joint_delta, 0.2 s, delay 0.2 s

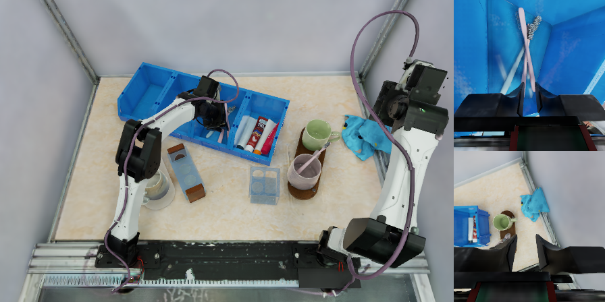R joints -23 76 93 -59 0 0, 309 -433 316, 68 -27 -68, -38 -93 -1, 45. L joints -27 132 107 -33 10 -30, 460 13 42, 36 -39 -85, -9 -92 39, 24. Camera -159 -26 964, 49 2 -87, 0 -100 -3

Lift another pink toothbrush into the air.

L487515474539500499499
